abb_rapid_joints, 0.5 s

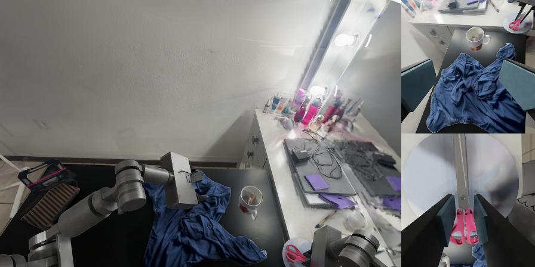R joints 90 -69 53 100 18 -84 -23, 220 -394 23, 4 6 -100, -87 49 0, 23. L joints -108 -101 154 -103 -10 79 10, 399 -9 239, 28 -59 -76, -96 -23 -18, 82. Torso joints 145. Base. Camera 78 -1 821, 69 -2 -72, -1 -100 1
T_ROB_R: MoveAbsJ [90.3,-69.0,53.0,100.4,18.5,-83.8,-22.7], vmax, fine, tool0;
T_ROB_R: g_MoveTo 22.6;
T_ROB_L: MoveAbsJ [-108.3,-100.7,154.0,-102.6,-9.5,79.0,10.4], vmax, fine, tool0;
T_ROB_L: g_MoveTo 81.7;
Set_torso [144.8];
Set_base [0.0,0.0,0.0];

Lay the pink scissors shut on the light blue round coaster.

T_ROB_R: MoveAbsJ [90.3,-69.1,52.9,99.6,18.4,-83.1,-22.9], vmax, fine, tool0;
T_ROB_R: g_MoveTo 0.0;
T_ROB_L: g_MoveTo 82.0;
